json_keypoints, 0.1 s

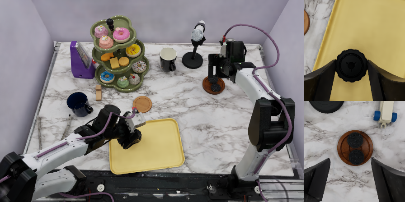R 477 -276 131, 71 4 -71, 5 -100 0, 75. L 201 87 74, 34 -71 -62, -90 -43 0, 56. Camera -165 16 955, 51 0 -86, 1 -100 0
{"right": {"points": [392.0, -280.1, 216.0, 474.5, -228.5, 131.2, 479.4, -323.0, 131.4]}, "left": {"points": [159.9, 171.8, 148.3, 166.4, 70.5, 73.7, 235.3, 103.4, 74.1]}}

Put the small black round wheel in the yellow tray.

{"right": {"points": [392.0, -280.0, 216.0, 474.5, -228.4, 131.3, 479.4, -322.9, 131.4]}, "left": {"points": [152.2, 164.8, 144.3, 179.0, 69.9, 73.6, 211.2, 85.6, 73.8]}}
